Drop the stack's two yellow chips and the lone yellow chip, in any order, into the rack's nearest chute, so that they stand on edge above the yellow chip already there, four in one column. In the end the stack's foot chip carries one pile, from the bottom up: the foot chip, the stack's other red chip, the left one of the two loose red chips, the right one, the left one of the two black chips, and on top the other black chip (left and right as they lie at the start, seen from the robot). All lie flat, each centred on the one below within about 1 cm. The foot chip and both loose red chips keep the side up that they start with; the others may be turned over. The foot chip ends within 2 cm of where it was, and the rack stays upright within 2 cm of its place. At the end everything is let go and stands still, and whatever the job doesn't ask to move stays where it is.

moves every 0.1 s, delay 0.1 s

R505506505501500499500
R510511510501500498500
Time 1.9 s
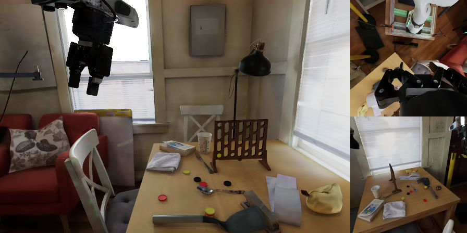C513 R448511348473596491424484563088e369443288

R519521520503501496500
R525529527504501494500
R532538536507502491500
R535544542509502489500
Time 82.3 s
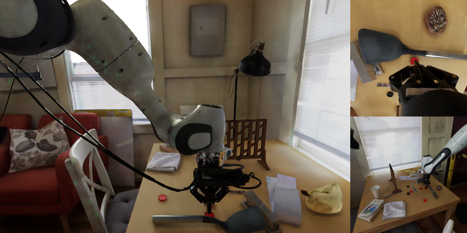C513 R526611375500600500400500497000e439479330

R503500501
R502500501
hold
hold
hold
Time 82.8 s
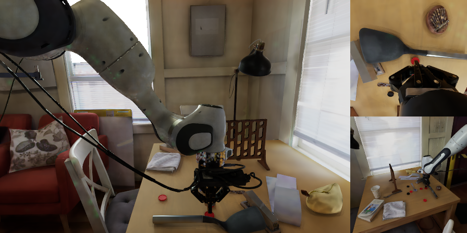C513 R526611376500600500400500497000e440479330

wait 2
R500489501
R500479501
R502470512500500501522
R501463520499500502522
R501473528499500502540
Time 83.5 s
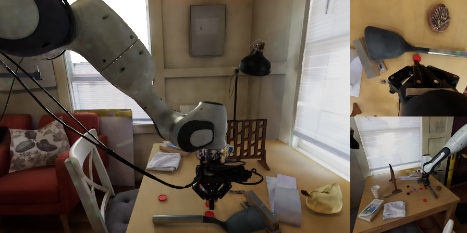C513 R529607379501600501400501497013e439479330

R502486532498500502533
R500504525498501501526
R500519518498502501517
R500524508498503501507
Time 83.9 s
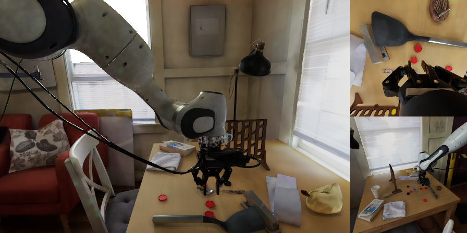C513 R529604388501600502400501494049e439480333

R501523502498503501500
R502514500498503500500
R503506500498503500500
R503500500498503499500
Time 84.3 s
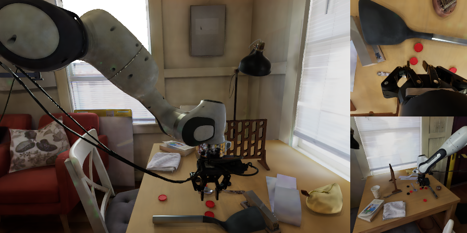C513 R528610388499600501400499494049e441484334

R503498500498503499500
R501498500498503499500
R500499499498503499500
R500500499498502500500
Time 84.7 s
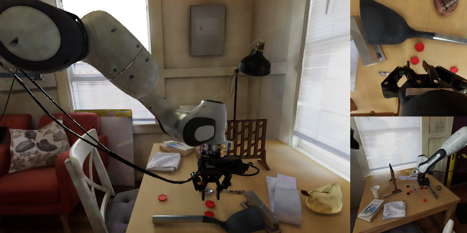C513 R529610389499600502400499496049e441485334

hold
R500500498
R500500497
R499500498
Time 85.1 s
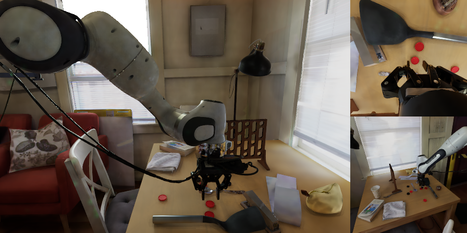C513 R529610389500600501400500497049e441485335

R499500498
hold
hold
hold
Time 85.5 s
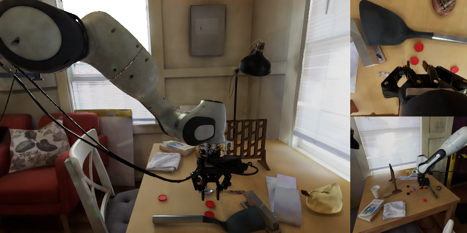C513 R529610388499600500400499497049e441485335

hold
R501505500
R501510501
R501513501
R501515501
R502513502
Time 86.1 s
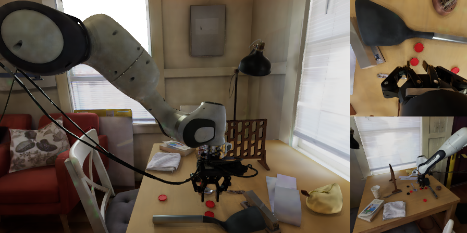C513 R528612388498600500400498497049e442486335

R503511502
R504507502
R505504502
R505502502
